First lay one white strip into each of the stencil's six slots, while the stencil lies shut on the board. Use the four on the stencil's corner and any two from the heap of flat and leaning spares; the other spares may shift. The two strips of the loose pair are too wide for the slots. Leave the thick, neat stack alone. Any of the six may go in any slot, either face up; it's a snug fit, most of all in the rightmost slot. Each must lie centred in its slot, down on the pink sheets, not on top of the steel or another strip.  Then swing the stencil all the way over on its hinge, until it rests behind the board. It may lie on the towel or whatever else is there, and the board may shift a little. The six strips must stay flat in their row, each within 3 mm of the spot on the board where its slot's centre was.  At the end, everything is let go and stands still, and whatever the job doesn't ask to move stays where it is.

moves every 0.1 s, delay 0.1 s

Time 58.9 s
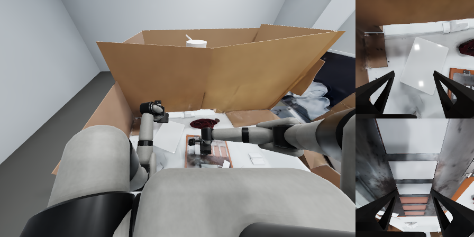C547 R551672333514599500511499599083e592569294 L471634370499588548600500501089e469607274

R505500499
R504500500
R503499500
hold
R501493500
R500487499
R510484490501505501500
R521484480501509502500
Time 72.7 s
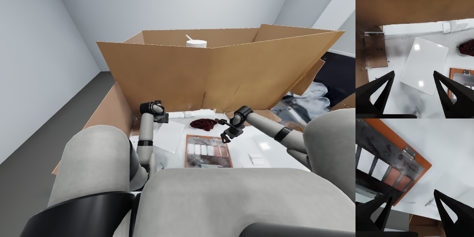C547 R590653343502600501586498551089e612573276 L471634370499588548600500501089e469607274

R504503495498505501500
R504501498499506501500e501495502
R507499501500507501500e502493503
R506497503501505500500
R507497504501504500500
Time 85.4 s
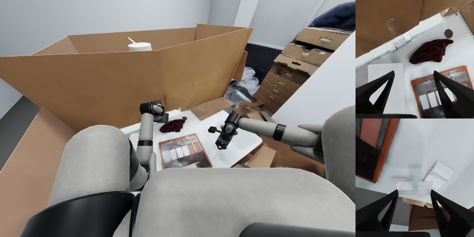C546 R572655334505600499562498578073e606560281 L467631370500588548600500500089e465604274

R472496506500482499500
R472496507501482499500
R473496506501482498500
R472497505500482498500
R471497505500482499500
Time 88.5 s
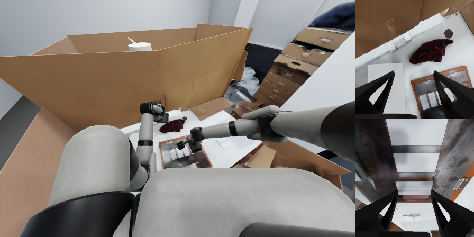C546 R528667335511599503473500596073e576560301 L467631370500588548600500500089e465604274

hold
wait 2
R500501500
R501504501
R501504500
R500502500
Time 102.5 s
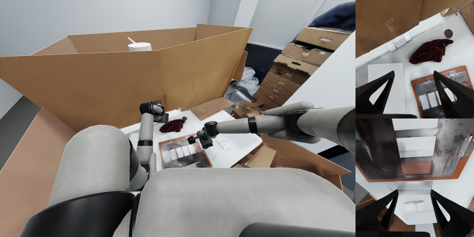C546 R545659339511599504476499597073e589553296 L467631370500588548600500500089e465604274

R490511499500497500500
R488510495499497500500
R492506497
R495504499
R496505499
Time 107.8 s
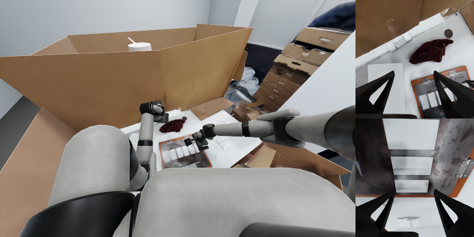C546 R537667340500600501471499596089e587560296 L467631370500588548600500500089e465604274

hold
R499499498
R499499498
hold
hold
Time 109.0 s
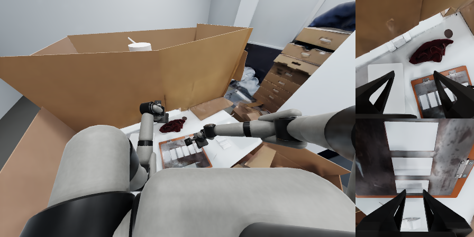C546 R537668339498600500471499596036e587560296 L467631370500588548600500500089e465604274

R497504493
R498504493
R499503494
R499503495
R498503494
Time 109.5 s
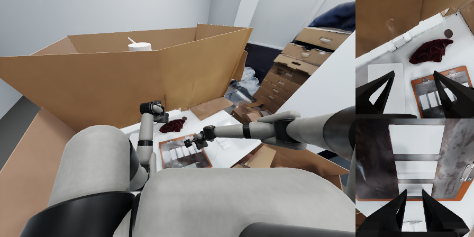C546 R536669337498600500472499596034e587561295 L467631370500588548600500500089e465604274

R499503495
R500503495
R500503495
R501503495
R501502495
R501501497
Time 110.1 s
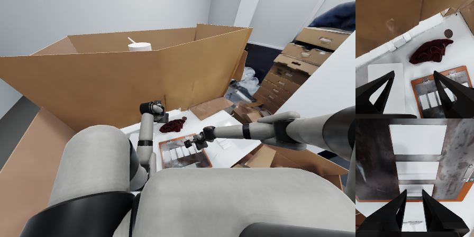C546 R536670337498600500472499596034e587561295 L467631370500588548600500500089e464604274

R501501497
R501501497
R500499498500500499526 L500499498501502501460
R501496498500500499526 L500500496501504502460
R501492496499499500515 L500502491503508504472
R500487499 L502504488504511504493
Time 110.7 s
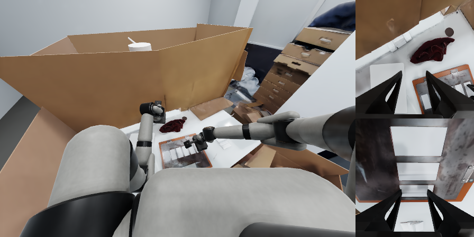C546 R535669335498600500471499596059e588561295 L467631369499586550600504495045e460604271

R501482502 L501507482505513506500e472502473
R504477506 L499507480505514508500e469499470
R502479501500501502500 L500507479505515508500
R500482496499501504500 L499507479506516508500
R500487494499501505500 L499507479506516509500
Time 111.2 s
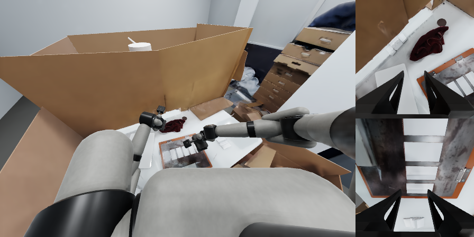C546 R534663332495600498471500596059e590557295 L468633361503581558595516473045e446603260

R499488494500500506500 L500509478505516509500
R497490493500500506500 L500508478505516509500
R498492493499500506500 L500507478506516509500
R497493493499500506500 L501508478505516509500
R497494492499500506500 L501509477505516509500
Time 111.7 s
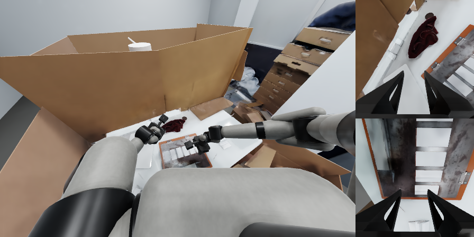C546 R533660326485599495471501596059e596554291 L469636350508574567579536450045e427592248

R496494491499500507500 L502508477505516508500
R496494491499501507500 L502508477505516508500
R497494491499501506500 L502507478505516509500
R497494491499500506500 L502507478505516509500
R496494491500500506500 L502507478505516508500
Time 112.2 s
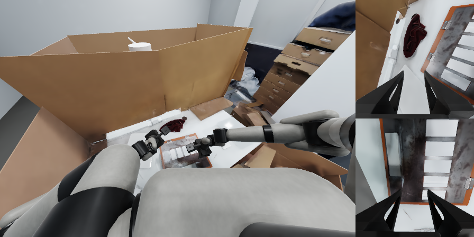C546 R531658319475596491470501596059e600554287 L470640340518568571556552436045e416579242

R497494491500501506500 L501507478505516508500
R496494490499500507500 L500505479507516509500
R497495490498500506500 L501505479507516509500
R497495490499500506500 L502506478506515509500
R496494490499500507500 L501505479506515509500
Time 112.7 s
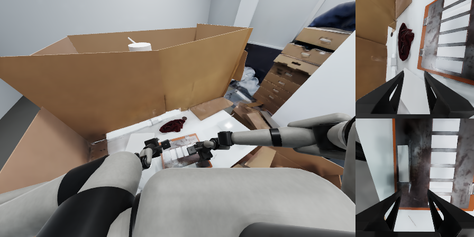C546 R529657313466593489471500596059e603553284 L471642331527564572531565430045e410567243

R497495489498500506500 L502505479506516508500
R497496490499501506500 L501506479506516508500
R495497490499501506500 L500508479506515508500
R494499488499500506500 L500508478506515508500
R496498495500500504500 L500505486503509505500
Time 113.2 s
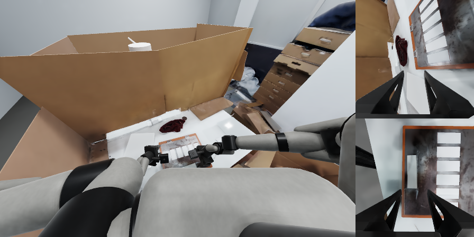C546 R527657306457589486471501596059e606554281 L472645321538560571502576435045e407559247

R496501498500500503500 L500504488502508505500
R495503501 L501503487504510505500
R495505500501500502500 L501503486504510504500
R498503504 L500503491502505503500
R496501505 L501501493502504502500
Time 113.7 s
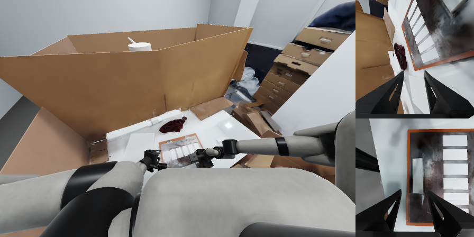C546 R526659302454587484471502596059e606556280 L472647315543559568486579440045e407555249

R496502506 L501501493502505503500
R497503506 L500501492502506503500
R498502506 L500501494502504502500e502498496
R498501507 L500501495502504502500e502499494
R498501508 L501498500502504501500
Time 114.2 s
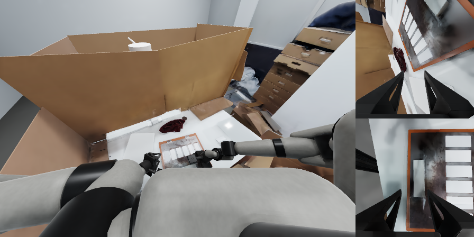C546 R524661301453587484471502596059e605558280 L473649310546560565478579443045e407554249

R498501508 L499495506503504502500
R499500508 L499500500501502502500
R500499508
R501498509 L499501498
R500498509
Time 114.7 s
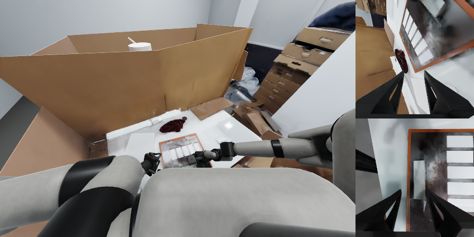C546 R524662300453587484471502596059e605559280 L473647311548559566476581446045e407554249

R500498509
R500498506
R500498504
R500498503
R500499502
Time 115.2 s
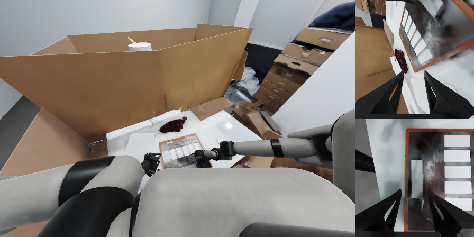C546 R524662302453587485471501596059e604560281 L473648310547559565475580446045e407554249

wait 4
R497503500
R496507500
R495507500
R496507497
R496507497
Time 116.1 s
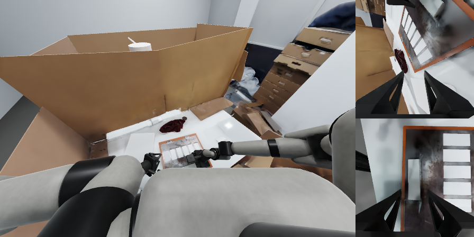C546 R522665303453587486471500596059e603561281 L473648310547559565475580446045e407554249

R496507498
R496506497
R496505497
R497505498
R498503498
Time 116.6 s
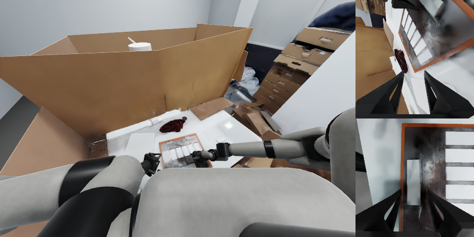C546 R521667303453587486471500596059e602564282 L473648310547559565475580446045e407554249

R499501497
R499500497
R499500497
R499500497
R499500498
hold
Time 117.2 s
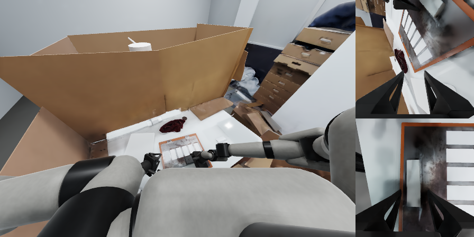C546 R521668303453587486471500596059e601564282 L473648310547559565475580446045e407554249

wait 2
R500499500501500500463
R500499500501500500463
R501500500500501500477 L500500500
R501499500500501500492 L499500500500501500500
R500498500499501500492
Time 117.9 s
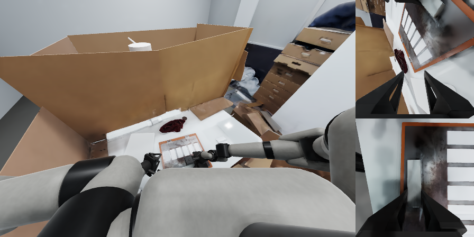C546 R521668303453587486471500596030e601564282 L473648310547559565475580446045e407554249

R500496500498500500492 L499500500
R500492500497500499490
R500488501495501498490 L500500500
R499481501491501498490
R499476502489500497490
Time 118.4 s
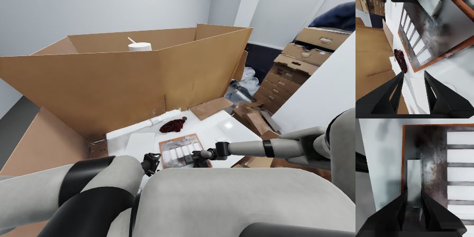C546 R521666303455587482471505596030e601563283 L472648310547560565474580446045e407554249

R498469505486500496490
R498466507484500495490
R497465510483500495490
R497466512484500495490 L501499500500501499500
R495468513484500495490 L504499501501501498500
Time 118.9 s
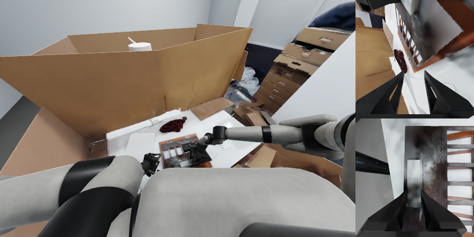C546 R520651306461583459472532591030e599557288 L472649310548560564474580446045e407554249

R495469514485500496490 L505499503501500497500
R495474513487500496490 L509498503500500495500
R495478512489500497490 L511498504500500494500
R497486508494500498490 L507498503500500496500
R498490506497500499490 L509499502500500495500e505504501
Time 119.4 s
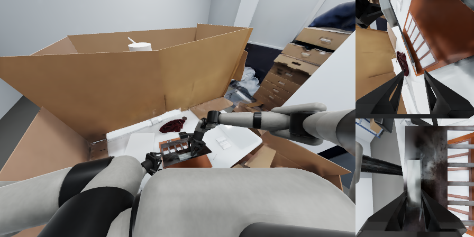C546 R518639312467573441475554580030e593553295 L476648312553555565479583448045e407558247

R498491506497500499490 L512499503500500494500e505507502
R498491506497500499490 L512492512503500495500
R498493504 L509487517504500495500
R498495503 L509494506501501495500
R499495503 L508496505501500495500
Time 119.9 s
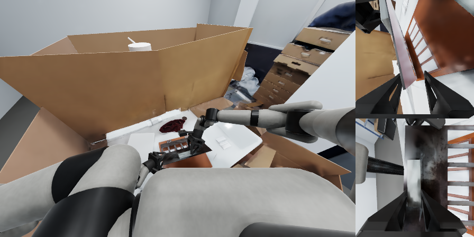C546 R518638313468572438475557579030e591553296 L480648313557552564485583447046e409561247

R499495503 L503494506499498495500
R499495503 L501492506498497494500
R499496503 L500490507498497495500
R499496503 L499492505499498497500
R499496502 L500495503
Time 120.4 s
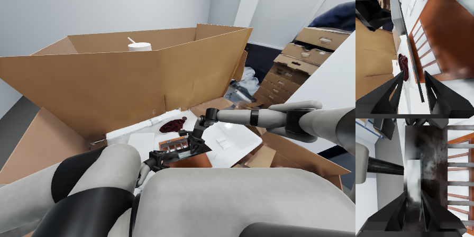C546 R518638313468572438476557578030e591553296 L481647315558549565493582444046e409562247

R499497502 L501495502
R500498502 L501495502
R500498502 L501495502
R500498502 L501496502
R500498502 L501497501
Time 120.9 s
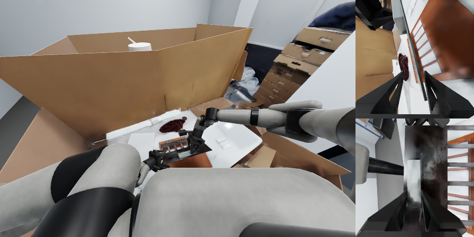C546 R518637313468572438476557578030e591553296 L481646315558549565493582444046e409561247

R500499502 L500497501
L500498500
hold
hold
hold
R500500500500500500532 L500498501499500499500
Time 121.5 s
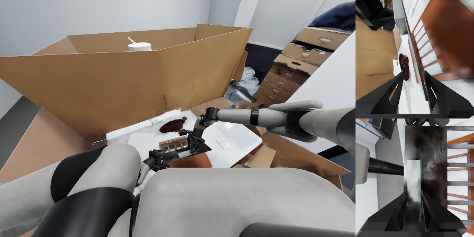C546 R518637313468571438476557578030e591552296 L481645315559548565494583444046e409561247

R500499500500500500532 L499497501498499498500
R503496501499500500523 L498497502
R506495500498500499505 L499495504500499499500
R511486503499500500500 L500494504500499498500
R516478506 L500494505
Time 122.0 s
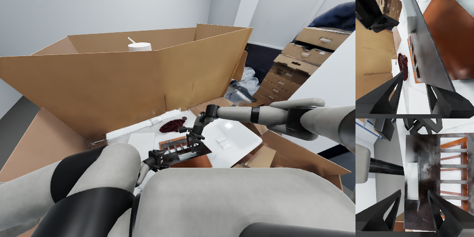C546 R518634316468573439476556579061e592550296 L481646315559549564496581441047e409560247

R525478496503500501500 L500494505500499498500
R528482483505500502500 L499494505
R527488478504500501500 L499494505500499498500
R529490479503501501500 L499492506499498498500
R528486479504501502500 L498491506499498497500
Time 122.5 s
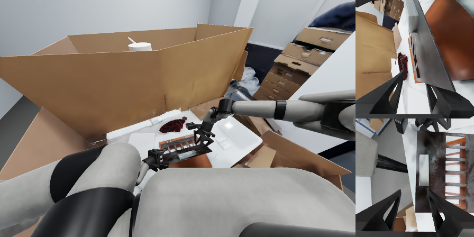C546 R528623313466576445473549583061e601539289 L481645316559549564500579439047e409559248

R526486481504501501500 L499491506499498497500
R523489483503501501500 L498489508497497494500
R520490483503500501500 L497486511495495492500
R513496488 L495482514493494490500
R506500494 L494481516492492489500
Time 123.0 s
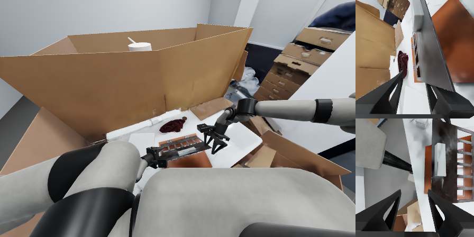C546 R540616306464579451473542587061e610529277 L479640319560548564515572432047e408556250

R502503496 L493482518491492488500
R501503496 L493484517490493487500
R500503496 L493486518490493487500
R500503496 L492487520490492488500
R501502496 L491487523490492488500
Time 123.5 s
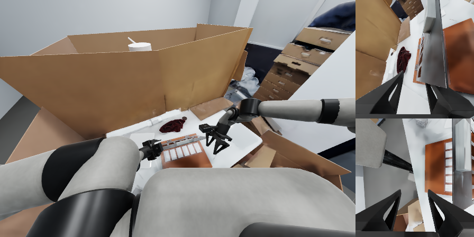C546 R540616306464580451474542587061e611528275 L476634326561547564539554425047e407551252

R500501498 L491488524491493487500
L492490525491493487500
L494492525490492487500
L496494525490493488500
L498495526491493488500
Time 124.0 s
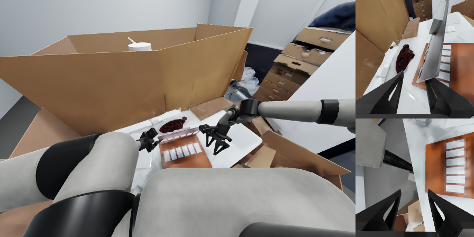C546 R540617306464579451474542587061e611528275 L472630337562544565559527424047e408551254

L501497522491494489500
L503500517491495490500
L504502514492495491500
L504503513492495492500
L504504513493496493500
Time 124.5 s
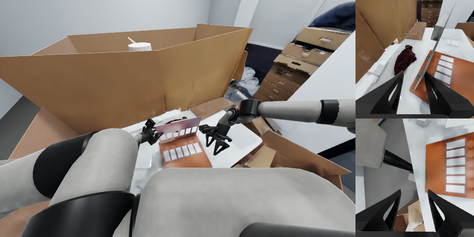C546 R540617306464579451474542587061e611528275 L472629346562542566571504430047e409556255

L503504513493497493500
L503508513492496493500
L503510513492496493500
L502511512492496493500
L500510511493496494500
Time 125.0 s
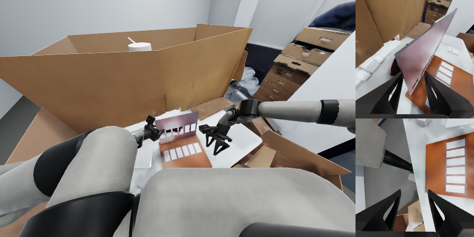C546 R540617306464579451474542587061e611528275 L473634354562543566577485438047e411563257

L500507508494497495500
L501506505495499496500
L502506504495499496500
L502507503495499496500
L502506503496499497500
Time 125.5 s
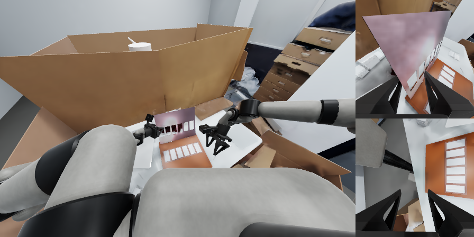C546 R540617306464579451474542587061e611528275 L471635358560544567579477443047e413567258

L502506502496500497500
L502506502495500497500
L503505499496500498500
L504503497
L504503497
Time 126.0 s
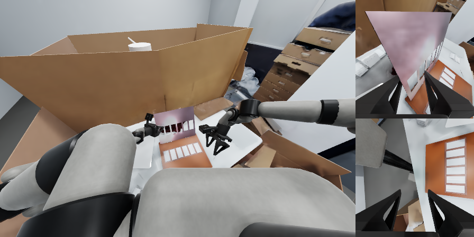C546 R540617306464579451474542587061e611528275 L470637361560545566580473447047e414569259

L504503497
L504503497
L504503497
L504503497
L503502497
L503501497
L502501497
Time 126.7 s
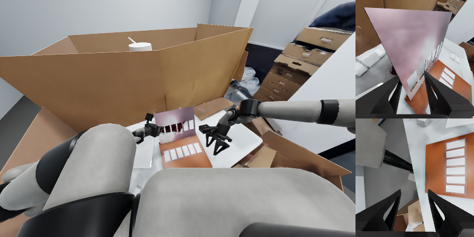C546 R540617306464579451474542587061e611528275 L470637361560545566580472447047e414570260

L502501497
L499502504496498496500
L496502510492495493500
L493503519491493493500
L492502525492492494500
L492505528492490493500
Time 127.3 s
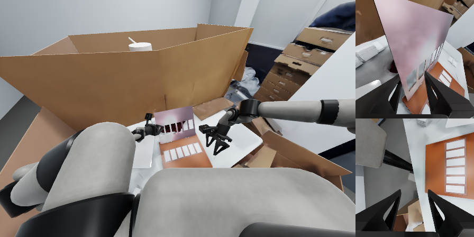C546 R540617306464579451474542587061e611528275 L469641364560548564580458457047e417572262

L491507529492489492500
L492510529492489493500
L492512528492489494500
L493513527493488494500
L494513526494488494500
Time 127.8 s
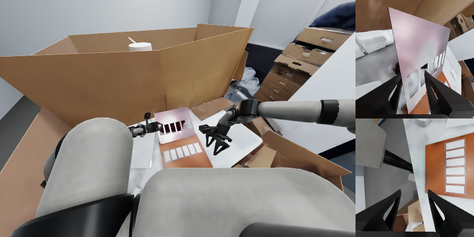C546 R540617306464579451474542587061e611528275 L465651374555553565579442480047e425580270

L495513524494488495500
L495512523495489495500
L497508521497490496500
L497504519498491497500
L498499518499493498500
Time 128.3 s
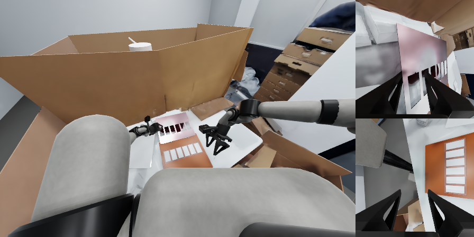C546 R540617306464579451473542587061e611528275 L463663381547558567575434504047e435586277

L497500514499494498500
L496500509500495499500
L494499507500497500500
L491498505
L488497504
